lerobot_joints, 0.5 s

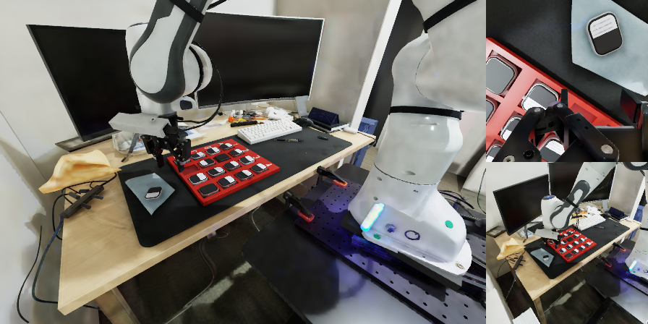R joints 34 23 -3 -124 2 148 90, 489 295 61, 2 3 -100, 88 47 3, 66. Camera -3 475 368, 61 -60 -52, -70 -72 1
{"j1.pos": 34.0, "j2.pos": 22.8, "j3.pos": -3.2, "j4.pos": -124.2, "j5.pos": 2.3, "j6.pos": 148.3, "j7.pos": 89.6, "grip.pos": 75}

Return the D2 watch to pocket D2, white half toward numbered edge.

{"j1.pos": 37.2, "j2.pos": 28.3, "j3.pos": -0.7, "j4.pos": -117.4, "j5.pos": -1.1, "j6.pos": 145.1, "j7.pos": 85.7, "grip.pos": 75}
